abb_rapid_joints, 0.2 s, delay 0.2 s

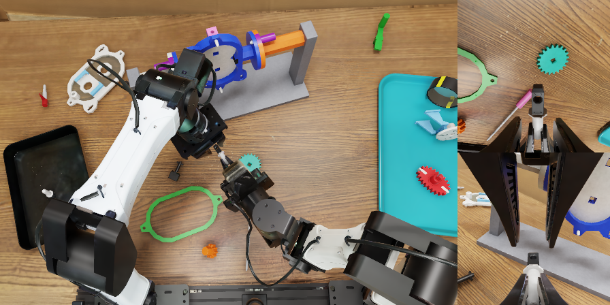R joints 59 99 23 63 28 -8, 274 59 143, 84 52 -16, 54 -81 24, 9. L joints -20 101 86 -71 16 -55, 303 86 167, -2 -29 -96, 54 -81 23, 24. Camera 30 42 908, 33 2 -94, -2 -100 -2
T_ROB_R: MoveAbsJ [59.3,98.8,23.5,63.4,27.8,-8.3], vmax, fine, tool0;
T_ROB_R: g_MoveTo 9.5;
T_ROB_L: MoveAbsJ [-20.1,100.6,86.0,-71.1,15.7,-54.6], vmax, fine, tool0;
T_ROB_L: g_MoveTo 23.9;

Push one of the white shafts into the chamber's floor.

T_ROB_R: MoveAbsJ [57.6,100.8,26.6,63.5,29.1,-6.8], vmax, fine, tool0;
T_ROB_R: g_MoveTo 0.0;
T_ROB_L: MoveAbsJ [-17.7,99.3,89.7,-74.7,16.2,-53.6], vmax, fine, tool0;
T_ROB_L: g_MoveTo 24.3;
